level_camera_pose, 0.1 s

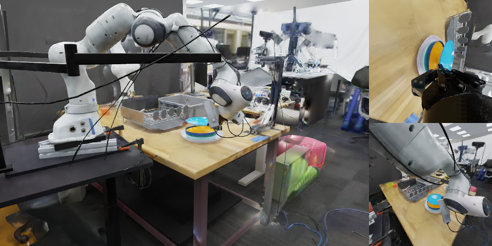R 133 375 1257, -37 60 71, -23 -80 56, 2. Camera 476, 0 28 96, 100 0 0
R533594564463560571477420556002

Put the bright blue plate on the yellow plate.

R533596565465560572476420555000
